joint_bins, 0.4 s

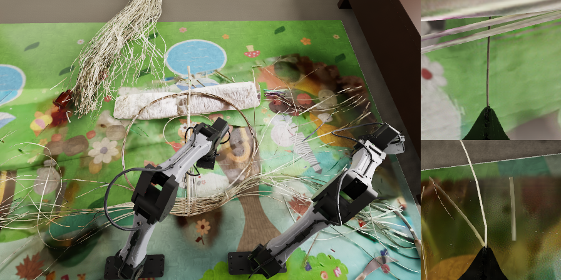R joints -49 140 115 -17 10 37, 401 -717 75, 33 -66 -67, -93 -12 -34, 0. L joints -36 133 110 -68 0 -115, 363 -45 33, -2 1 -100, 98 -18 -2, 1. Camera 51 -38 917, 42 -3 -90, -3 -100 1

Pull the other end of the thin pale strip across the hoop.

128 128 128 128 128 128 0 128 128 128 128 128 128 0
